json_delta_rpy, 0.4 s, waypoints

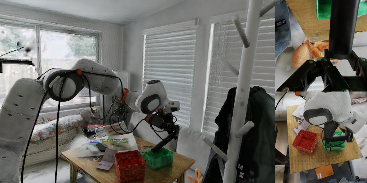R 760 -106 141, 45 -7 -89, 14 99 -1, 38. Camera -9 -703 519, 63 76 -14, 77 -63 4

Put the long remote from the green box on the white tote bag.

{"arm": {"position": {"x": -32.1, "y": 76.8, "z": 3.8}, "rotation": {"roll": 4.5, "pitch": 8.2, "yaw": -22.0}, "grip": 0.00}}
